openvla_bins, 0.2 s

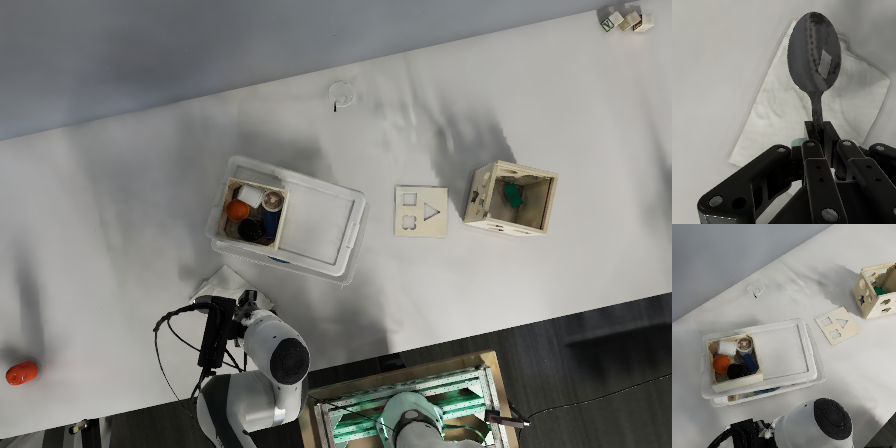R -238 209 896, -48 -4 88, 17 -98 5, 10. Camera 963, -1 -4 -100

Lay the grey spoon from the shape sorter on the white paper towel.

128 128 136 127 128 128 0
